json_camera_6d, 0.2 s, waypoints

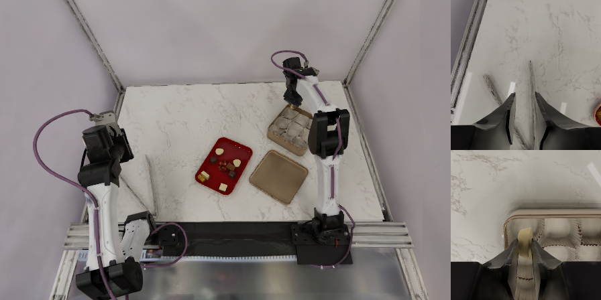R 298 -204 1082, 36 2 93, 78 53 -32, 16. L -340 -4 842, -18 -38 91, 97 -24 9, 23. Camera 945, -4 -50 -86
{"right": {"position": [0.298, -0.204, 1.082], "rotation": [0.502, -0.847, -0.174, 0.785, 0.531, -0.321], "gripper": 0.016}, "left": {"position": [-0.340, -0.004, 0.842], "rotation": [-0.182, -0.894, -0.410, 0.967, -0.239, 0.090], "gripper": 0.023}}

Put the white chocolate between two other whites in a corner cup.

{"right": {"position": [0.296, -0.192, 1.115], "rotation": [0.489, -0.856, -0.167, 0.799, 0.516, -0.309], "gripper": 0.000}, "left": {"position": [-0.340, -0.004, 0.842], "rotation": [-0.182, -0.893, -0.411, 0.967, -0.239, 0.090], "gripper": 0.023}}
